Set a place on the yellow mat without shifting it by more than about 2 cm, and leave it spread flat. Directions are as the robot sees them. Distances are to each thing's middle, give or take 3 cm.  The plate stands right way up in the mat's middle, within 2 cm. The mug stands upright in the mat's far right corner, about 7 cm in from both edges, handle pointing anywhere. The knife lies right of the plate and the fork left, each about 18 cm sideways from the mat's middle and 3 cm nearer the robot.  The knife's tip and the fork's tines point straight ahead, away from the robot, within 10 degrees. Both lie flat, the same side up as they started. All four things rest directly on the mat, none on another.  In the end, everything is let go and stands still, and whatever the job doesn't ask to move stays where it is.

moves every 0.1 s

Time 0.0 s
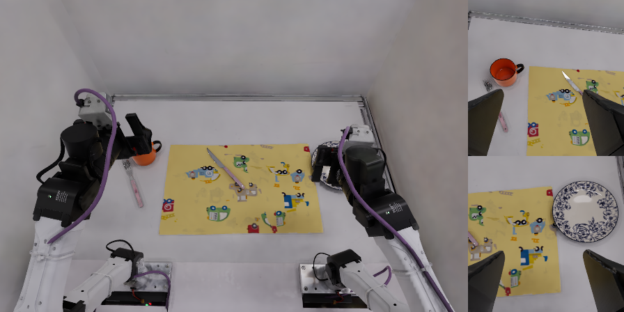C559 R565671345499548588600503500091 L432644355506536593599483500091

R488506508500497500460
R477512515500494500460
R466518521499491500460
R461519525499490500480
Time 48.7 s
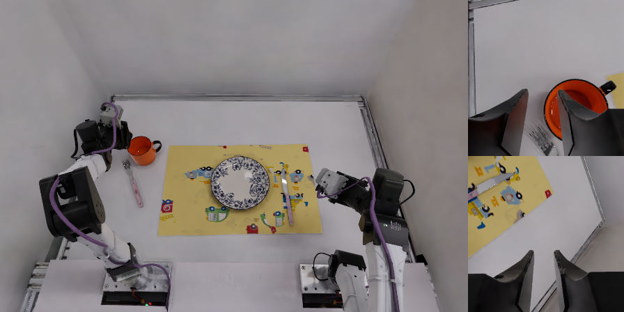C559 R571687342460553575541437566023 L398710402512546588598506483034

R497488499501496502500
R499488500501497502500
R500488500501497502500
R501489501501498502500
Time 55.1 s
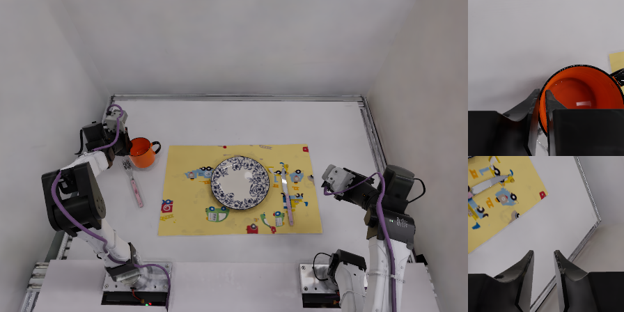C559 R573683343459551576542437565023 L399719398511561579599500487007

L506473511509501500494
L504484507506501500494
L502496504
L500503501
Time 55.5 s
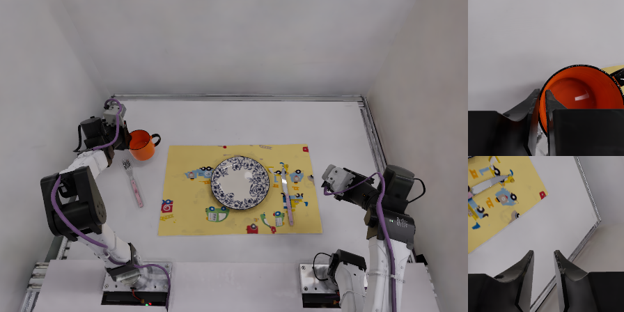C559 R573683343459551576542437565023 L400712400510556582599501487007

L500505501
L500505500
L500506500
L501506499
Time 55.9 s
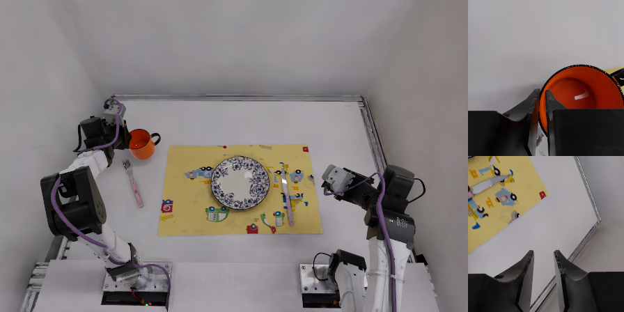C559 R573683343459551576542437565023 L400712401511555583599501487007

L500507499
L500507498
L500507498
L500506498
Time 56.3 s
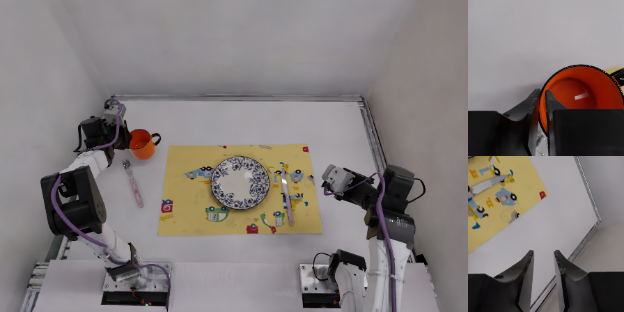C559 R573683343459551576542437565023 L400712401511555583599501486007

L499505498
L499503498
L500503498
L500502498
L500502498
L500502498
L500502498
L500502498
L500502498
L500502498
L500502498
L500502499
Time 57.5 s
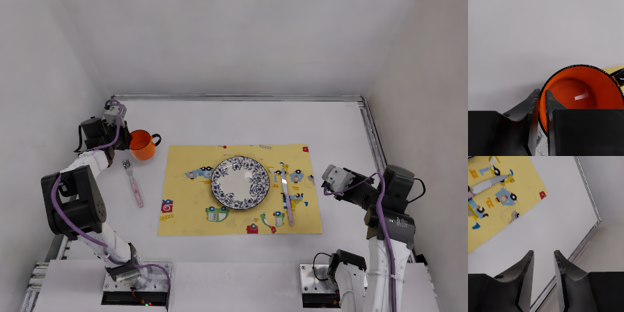C559 R573683343459551576542437565023 L400713401511555583599501486007

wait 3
L511494499
L521488498
L535485498
L545481497499499499494
